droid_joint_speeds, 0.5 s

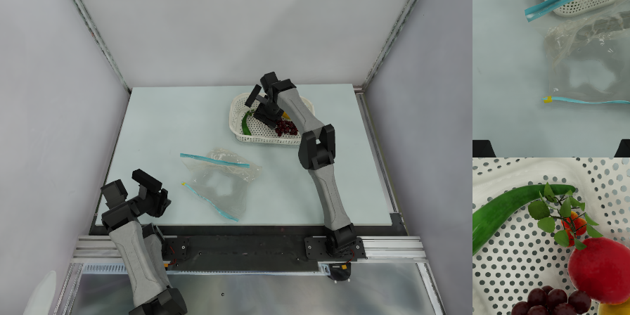R joints 21 146 142 -67 -2 -40, 505 -135 65, 28 14 -95, 85 -49 18, 58. L joints 30 27 31 -64 44 50, 141 279 114, 66 -42 -62, -54 -84 0, 39. Camera -177 1 955, 50 3 -87, 0 -100 -3

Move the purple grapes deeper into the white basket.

[0.00, -0.03, -0.14, 0.11, 0.01, 0.01, 0.77, 0.00, 0.00, 0.00, 0.00, 0.00, 0.00, 0.48]
